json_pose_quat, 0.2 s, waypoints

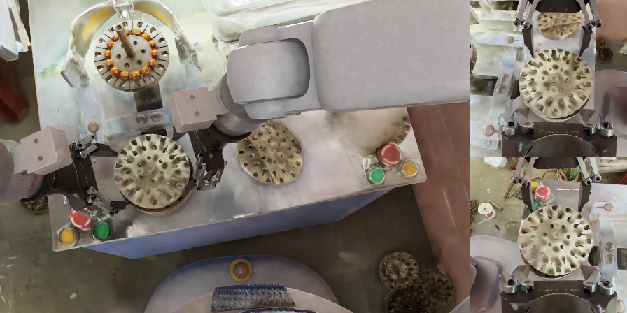R 306 87 81, -10 43 -90, 97 22 0, 80. L 285 181 81, 12 -42 -90, -97 -25 -1, 80. Camera 126 13 836, 24 -1 -97, -6 -100 0
{"right": {"position": [0.306, 0.087, 0.081], "rotation": [0.176, -0.607, -0.762, -0.142], "gripper": 0.080}, "left": {"position": [0.285, 0.181, 0.081], "rotation": [0.134, 0.768, -0.599, 0.182], "gripper": 0.080}}

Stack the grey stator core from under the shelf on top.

{"right": {"rotation": [0.176, -0.606, -0.762, -0.142], "gripper": 0.076}, "left": {"rotation": [0.136, 0.769, -0.598, 0.183], "gripper": 0.076}}
